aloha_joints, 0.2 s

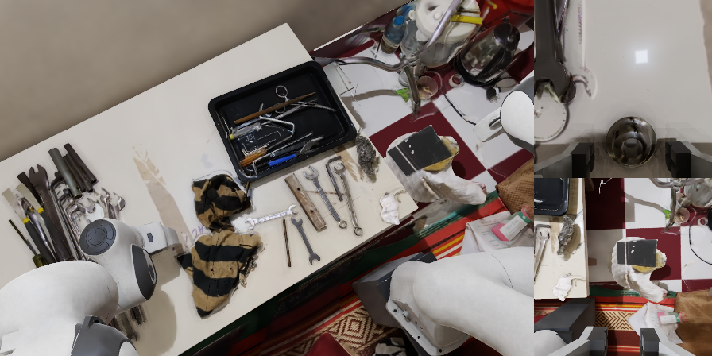R joints -22 -40 -27 -158 -20 119 15, 219 -573 297, -1 1 -100, -6 -100 0, 23. L joints -16 24 3 -148 -8 171 49, 421 234 21, 0 0 -100, -17 -99 0, 50. Camera 170 18 1015, 26 -15 -95, -50 -87 0
[-0.283, 0.415, 0.052, -2.576, -0.135, 2.991, 0.855, 0.64, -0.381, -0.690, -0.467, -2.757, -0.343, 2.082, 0.268, 0.29]

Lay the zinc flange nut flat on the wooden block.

[-0.279, 0.445, 0.049, -2.553, -0.136, 2.999, 0.856, 0.65, -0.381, -0.690, -0.467, -2.757, -0.343, 2.082, 0.268, 0.29]
